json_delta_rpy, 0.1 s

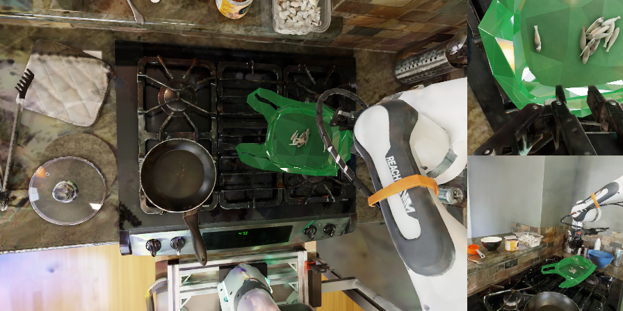R 528 -218 160, 0 3 -100, 30 95 3, 30. Camera 452 209 770, -1 -21 -98, 0 -98 21

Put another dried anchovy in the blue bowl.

{"arm": {"position": {"x": 1.1, "y": 3.9, "z": -2.4}, "rotation": {"roll": 0.0, "pitch": 0.1, "yaw": -0.2}}}
